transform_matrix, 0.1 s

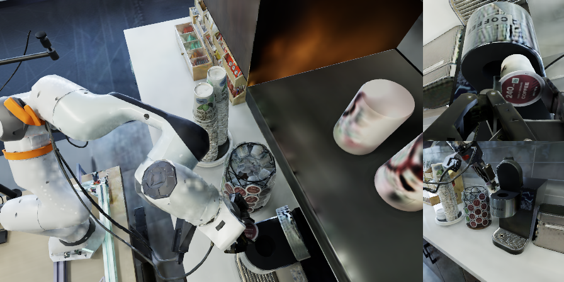R 552 -253 356, 49 -21 -84, 40 92 1, 47. Camera 420 -375 1054, 14 50 -86, 96 -28 -1
matrix: -0.770 0.403 0.495 0.552 0.342 0.915 -0.213 -0.253 -0.538 0.006 -0.843 0.356; gripper: 0.047

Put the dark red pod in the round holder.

matrix: -0.778 0.427 0.460 0.570 0.383 0.904 -0.192 -0.271 -0.498 0.026 -0.867 0.366; gripper: 0.007
